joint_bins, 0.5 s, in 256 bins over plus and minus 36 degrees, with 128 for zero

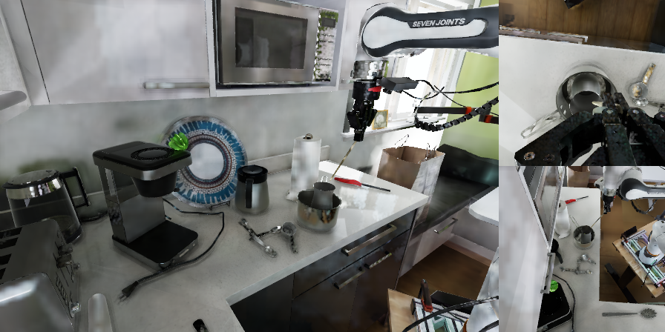R joints -23 -21 -13 -106 -4 86 -9, 334 -278 380, -1 -1 -100, 46 89 -1, 7. Camera 324 530 562, 40 -84 -36, -90 -43 1

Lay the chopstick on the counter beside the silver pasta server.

131 109 149 101 133 150 153 0
